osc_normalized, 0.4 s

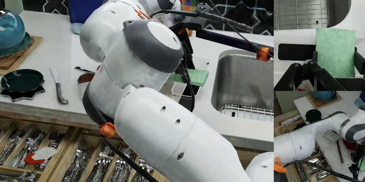R 362 -503 82, -38 -8 -92, -22 98 0, 65. Camera -64 534 749, 42 -72 -55, -86 -50 0

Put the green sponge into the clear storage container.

[-0.003, 0.001, -0.001, -0.006, -0.007, 0.003, -0.21]
